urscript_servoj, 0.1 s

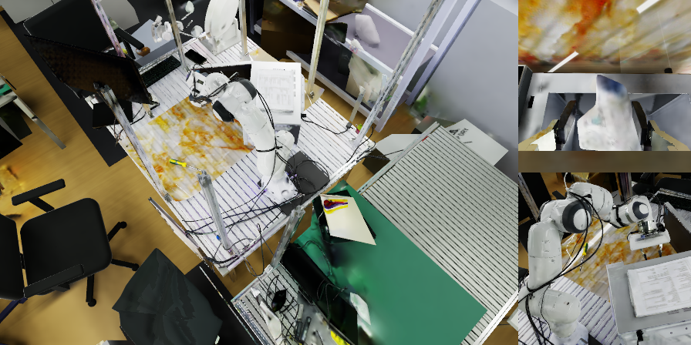R joints 20 34 -23 -103 -23 101 6, 514 -130 139, -51 -55 -67, 73 -68 0, 63. Camera -579 590 1745, 35 -29 -89, -64 -77 0
servoj([0.3543, 0.5929, -0.3980, -1.8000, -0.4015, 1.7548, 0.1051])
rq_move(58)

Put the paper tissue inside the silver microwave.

servoj([0.3420, 0.6443, -0.4229, -1.7840, -0.4485, 1.7350, 0.0953])
rq_move(73)
